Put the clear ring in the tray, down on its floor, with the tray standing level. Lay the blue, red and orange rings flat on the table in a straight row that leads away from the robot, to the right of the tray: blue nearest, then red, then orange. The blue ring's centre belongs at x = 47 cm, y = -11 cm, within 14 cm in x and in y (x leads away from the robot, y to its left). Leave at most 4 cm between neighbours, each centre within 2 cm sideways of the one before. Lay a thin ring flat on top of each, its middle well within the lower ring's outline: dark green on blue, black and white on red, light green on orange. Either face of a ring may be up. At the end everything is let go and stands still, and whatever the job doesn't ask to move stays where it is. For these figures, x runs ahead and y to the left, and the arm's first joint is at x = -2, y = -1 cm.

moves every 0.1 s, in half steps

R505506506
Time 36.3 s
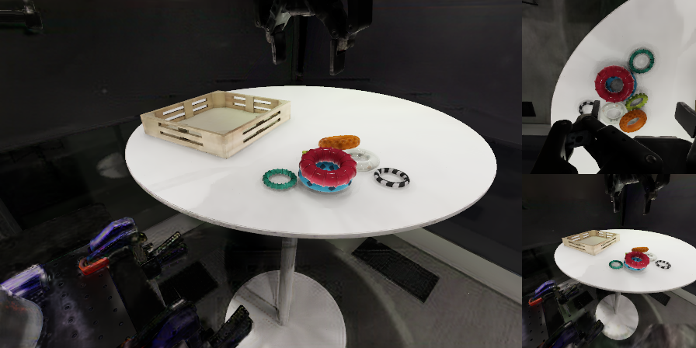C531 R514518343510599513433497574088e409417275

R509510511496500499500
R534534538488502499500
R557554566480502498500
R587580596471504497460
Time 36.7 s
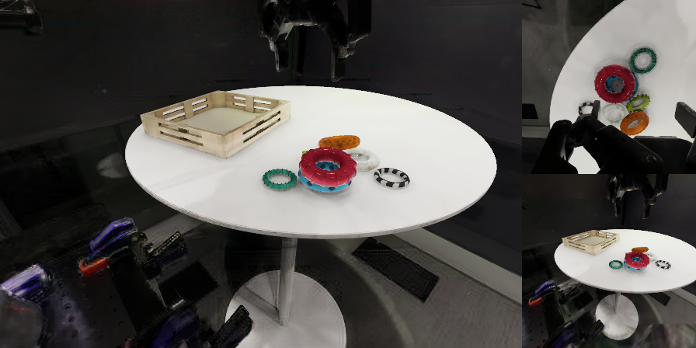C531 R515520345510599510434499575088e412417278

R606600617465504498460
R620614629462504498460
R627620633461506500466
R626616628461506500476
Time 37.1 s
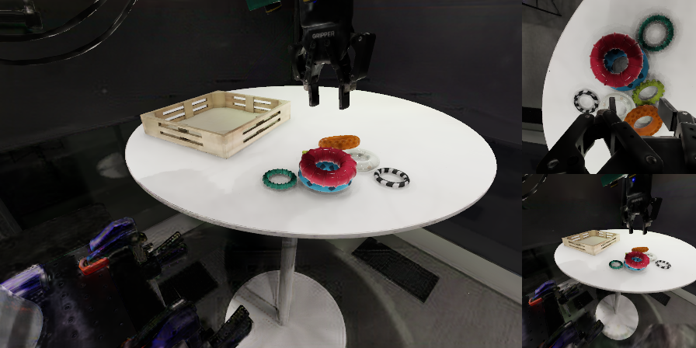C531 R529536363511599490435514574049e437421301

R620606622461506500486
R605584601467506499500
R589566586472506498500
R565540557480504498500
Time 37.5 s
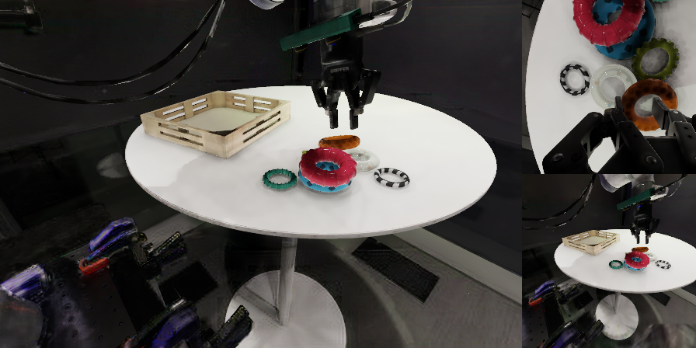C531 R540549376510597477435524572040e454434319

R547518535485504497500
R533500515491502496500
R521490505495502497500
R513488499495502497500
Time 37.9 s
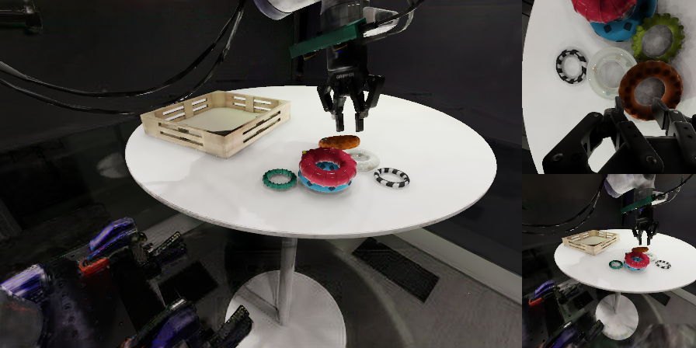C531 R545553381510596473436527572040e458440324

R508490496
R506492495
R506494495
R505494496
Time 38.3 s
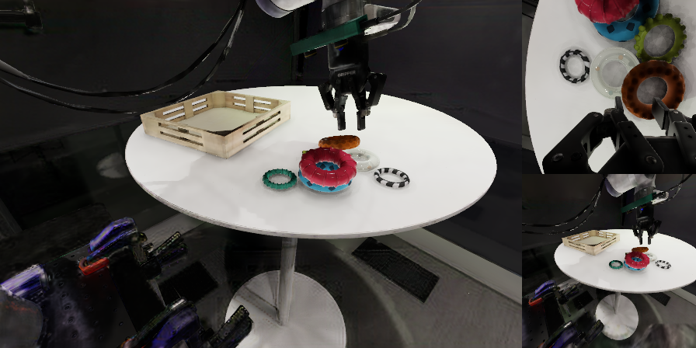C531 R546552380510595472436528572040e458440324

R503498499
hold
hold
hold
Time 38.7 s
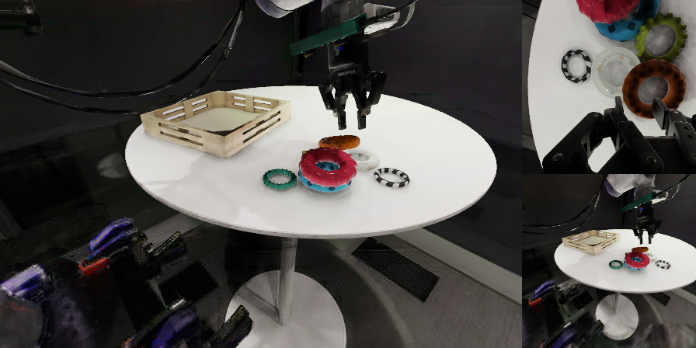C531 R546552380511595471437529572040e458440325

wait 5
R498506492
R497514486499500497500
R498528479
R498540479
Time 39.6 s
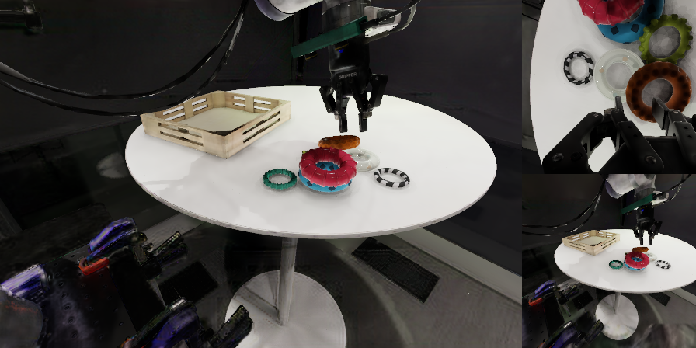C531 R547553379511594469437531572040e459441325

R500544483
R502544487
R501534491
R501524496
